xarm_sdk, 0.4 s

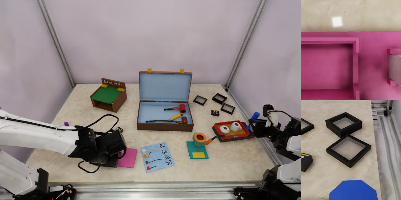R 309 -488 93, 94 10 -32, 11 -99 -1, 21. L 149 189 34, 38 -6 -92, -12 -99 1, 44. Camera -172 28 638, 76 -1 -65, -1 -100 1
right.set_servo_cartesian([309.4, -488.4, 93.2, -179.1, -71.4, 5.3])
right.set_gripper_position(191)
left.set_servo_cartesian([149.1, 188.8, 33.7, 179.2, -22.9, -6.8])
left.set_gripper_position(405)

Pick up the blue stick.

right.set_servo_cartesian([312.6, -488.7, 98.6, -184.8, -72.9, 12.1])
right.set_gripper_position(0)
left.set_servo_cartesian([148.3, 192.9, 28.4, 179.2, -23.0, -6.8])
left.set_gripper_position(0)
